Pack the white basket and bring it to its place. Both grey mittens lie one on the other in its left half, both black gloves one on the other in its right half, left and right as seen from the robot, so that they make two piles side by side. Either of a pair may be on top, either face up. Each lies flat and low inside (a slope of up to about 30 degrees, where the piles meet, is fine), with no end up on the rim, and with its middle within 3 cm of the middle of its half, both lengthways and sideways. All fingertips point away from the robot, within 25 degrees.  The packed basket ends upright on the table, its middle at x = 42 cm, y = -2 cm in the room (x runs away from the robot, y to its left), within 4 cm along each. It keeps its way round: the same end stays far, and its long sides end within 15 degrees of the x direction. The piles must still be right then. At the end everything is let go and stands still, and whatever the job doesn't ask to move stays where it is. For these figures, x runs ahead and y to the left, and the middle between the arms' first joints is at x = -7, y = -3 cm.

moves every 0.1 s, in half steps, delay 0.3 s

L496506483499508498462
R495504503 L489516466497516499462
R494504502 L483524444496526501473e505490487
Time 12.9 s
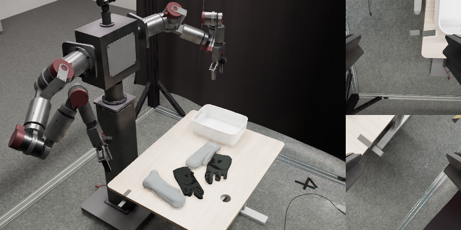C533 R436762552529595485510481402082e376719533 L566763745502600501444502417082e565716790

L479530427494534499492e507488478
R497502502 L475536408493544497500
R497502502 L469542391493552497500
L464546384492552498500
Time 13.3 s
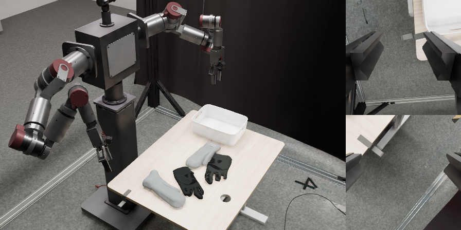C533 R436761552529595485510481402082e376719533 L564766736503600498432501427045e565716786

L463546382491552497500
L464546384491552497500
L464546384492554498500
L464546384492554498500
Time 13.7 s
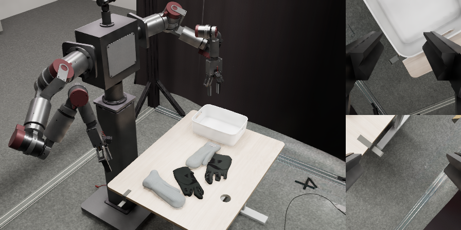C533 R436761551529595485510481402082e376719533 L558774713504599491409500459045e564718774

L464546384491552497500
L464546384491552497500
L464546384492554498500
L464544384492552498500
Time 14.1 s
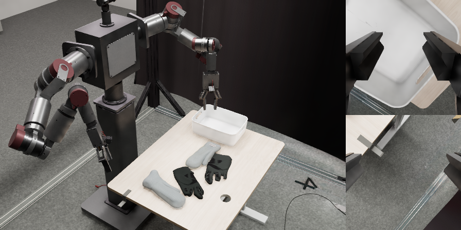C533 R436761551529595485510481402082e376719533 L551783688501599483400501500045e560721760

L464544384491550497500
L468538401493544497500
L471532416494536499500
L479524437494526499500
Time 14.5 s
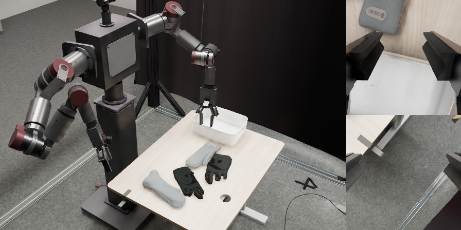C533 R436761552529595485510481402082e376719533 L544792663495597477409505541045e555720746

L484520455496520498500
L493514478499510498500
L497506495
L501506502
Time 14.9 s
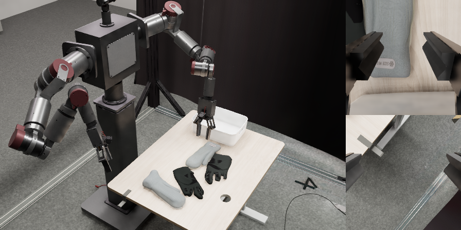C533 R436761552529595485510481402082e376719533 L539798647490596475423509563045e548717734

L501506502
L501506502
L501508502
L501504502
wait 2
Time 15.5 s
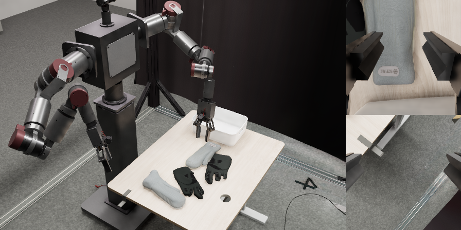C533 R436761552529595485510481402082e376719533 L539798645490596475424509565045e547717731

L498518501500498500500
L498534501500494500500
L497544502501494502500
L496550501501494502500
L496538501
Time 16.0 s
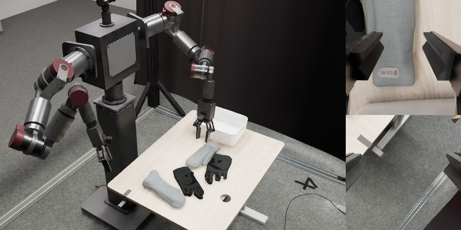C533 R436761552529595485510481402082e376719533 L539800645490596474424509564045e546718732

L498524501
L500512500
hold
hold
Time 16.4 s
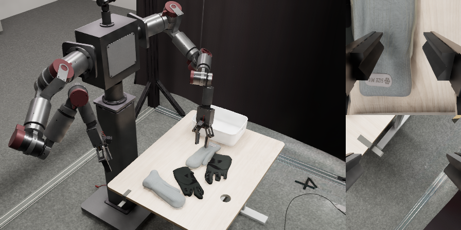C533 R436761552529595485510481402082e376719533 L538809645491596475421508561045e544721732

hold
hold
L500500500500500500460
L500500500500500500460
L500500500500500500469
